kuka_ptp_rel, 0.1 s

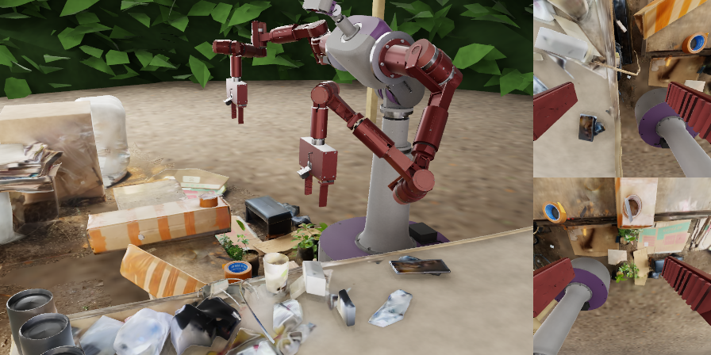R joints 21 25 29 -117 84 100 49, 378 -410 535, -1 0 -100, 0 -100 0, 92. L joints 8 65 -61 -113 -46 127 -44, 388 408 488, 2 1 -100, -1 -100 -1, 92. Camera 997 1680 1058, -32 -88 -34, -94 34 0

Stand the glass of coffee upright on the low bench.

R: PTP_REL {A1 0.08, A2 0.18, A3 0.04, A4 0.11, A5 0.03, A6 0.11, A7 -0.04}
L: PTP_REL {A1 0.61, A2 -1.01, A3 -0.07, A4 0.10, A5 1.07, A6 -2.04, A7 1.22}
